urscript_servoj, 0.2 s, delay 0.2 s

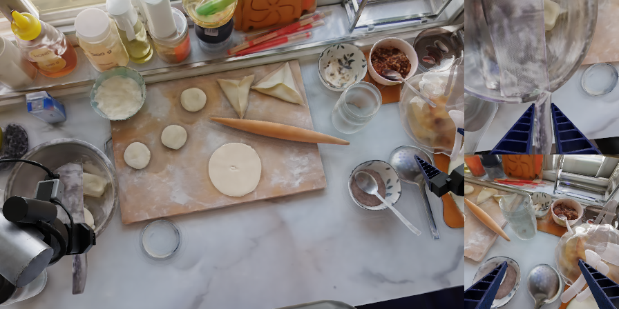R joints 68 -87 -38 -118 20 -14 6, 337 -431 176, 76 28 -59, 36 -93 1, 103. L joints -21 78 -18 -125 76 88 48, 282 304 114, 7 -5 -100, -6 -100 5, 25. Camera 201 8 1013, 22 -4 -97, -18 -98 0
servoj([1.1848, -1.5139, -0.6661, -2.0553, 0.3466, -0.2357, 0.1092]) # right
rq_move(0) # right
servoj([-0.3737, 1.3544, -0.3124, -2.1877, 1.3313, 1.5403, 0.8339]) # left
rq_move(193) # left

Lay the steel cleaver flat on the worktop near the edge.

servoj([-0.5225, 1.2410, -0.5258, -2.4748, 1.0408, 1.7061, 0.6938]) # left
rq_move(255) # left
